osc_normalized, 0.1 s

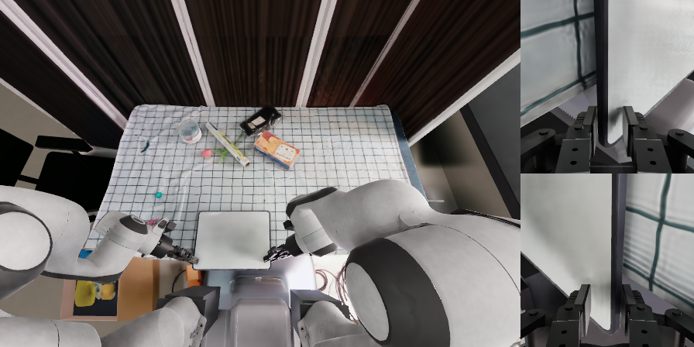R 205 -61 13, -35 69 -63, 2 -67 -74, 23. L 190 234 14, -32 -71 -62, 2 -66 75, 19. Camera 186 -22 865, 40 1 -92, 3 -100 0

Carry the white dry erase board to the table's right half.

[0.000, 0.000, 0.000, -0.004, -0.002, -0.001, 1.00, 0.000, 0.000, 0.000, 0.000, -0.002, -0.003, 1.00]
